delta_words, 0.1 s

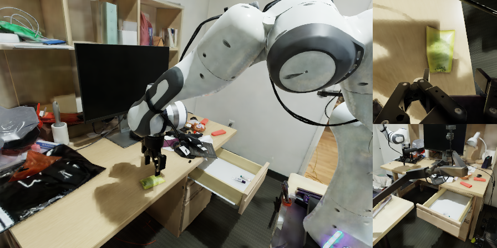R -85 505 641, -3 100 0, 62 2 -78, 75. Camera 590, 4 42 91, 99 -10 0

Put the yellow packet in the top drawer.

R left 10 down 10 away 9 tipright 2 close 1
